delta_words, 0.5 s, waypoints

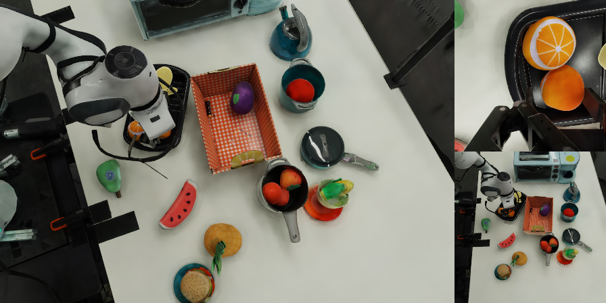R -174 922 347, 1 100 1, 27 -1 96, 64. Camera 963, 0 95 30, 100 0 0

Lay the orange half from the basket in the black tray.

R left 12 up 101 near 6 tipaway 0 open 14
